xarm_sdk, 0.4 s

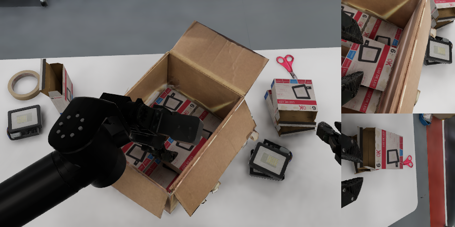R 460 -453 115, 75 -13 -64, -17 -98 0, 28. L 470 -74 115, 11 -43 -89, -88 38 -29, 52. Camera 156 -13 838, 48 -7 -88, -14 -99 0
right.set_servo_cartesian([460.3, -452.9, 115.4, -180.0, -50.0, -10.1])
right.set_gripper_position(251)
left.set_servo_cartesian([469.5, -73.8, 115.0, -162.0, -19.8, -119.8])
left.set_gripper_position(465)

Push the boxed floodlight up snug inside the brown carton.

right.set_gripper_position(252)
left.set_servo_cartesian([486.9, -102.0, 110.6, -166.4, -27.9, -102.2])
left.set_gripper_position(245)
